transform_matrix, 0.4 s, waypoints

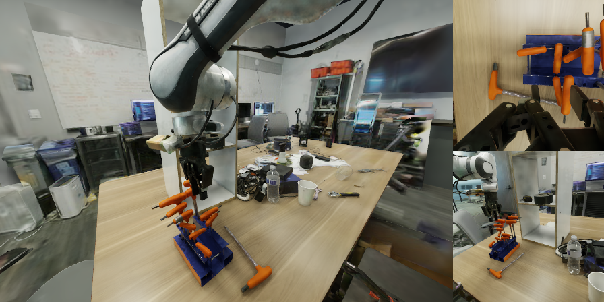R 521 209 259, -14 0 -99, 99 10 -14, 39. Camera 159 370 501, 78 -56 -28, -58 -81 -1
matrix: -0.101 0.985 -0.138 0.521 0.995 0.102 -0.002 0.209 0.012 -0.137 -0.990 0.259; gripper: 0.039

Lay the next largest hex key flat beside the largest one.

matrix: -0.120 0.979 -0.164 0.617 0.993 0.118 -0.021 0.268 -0.001 -0.165 -0.986 0.272
